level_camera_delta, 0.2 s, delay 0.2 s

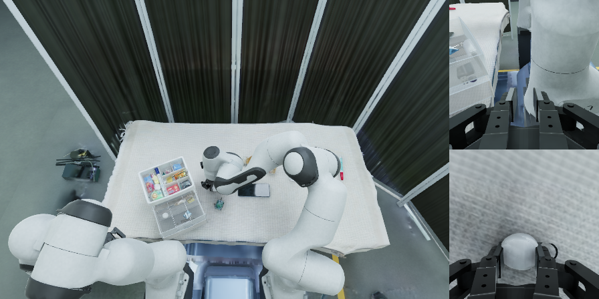R -73 1222 592, -1 100 -1, 95 1 31, 29. L -397 1054 249, 88 46 -9, -10 0 -99, 20. Camera 1243, -1 83 56, 100 2 0

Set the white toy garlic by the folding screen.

R503498499501500499471 L500500500500500500500
